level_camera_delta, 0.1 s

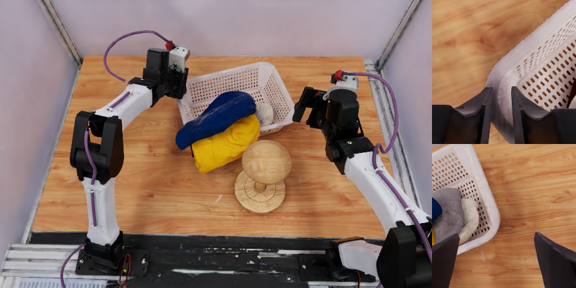R 252 757 545, -2 39 92, 97 21 -7, 86. L -137 863 710, 34 63 70, 90 -2 -43, 20. Camera 962, -2 87 50, 100 2 0

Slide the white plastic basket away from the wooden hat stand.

R500500500 L495503501501499502480
